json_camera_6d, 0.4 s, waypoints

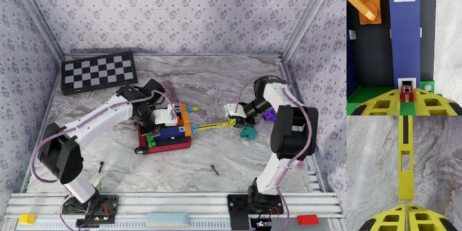R 237 35 989, -56 50 66, -17 -85 50, 0. L -66 53 916, 25 44 86, 16 86 -49, 11. Camera 953, 0 -50 -86
{"right": {"position": [0.237, 0.035, 0.989], "rotation": [-0.813, -0.168, -0.557, -0.167, -0.850, 0.499], "gripper": 0.000}, "left": {"position": [-0.066, 0.053, 0.916], "rotation": [0.955, -0.263, -0.140, 0.165, 0.857, -0.488], "gripper": 0.011}}

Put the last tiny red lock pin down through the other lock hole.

{"right": {"position": [0.237, 0.035, 0.989], "rotation": [-0.813, -0.167, -0.558, -0.167, -0.851, 0.499], "gripper": 0.000}, "left": {"position": [-0.065, 0.059, 0.925], "rotation": [0.954, -0.264, -0.141, 0.164, 0.855, -0.491], "gripper": 0.000}}
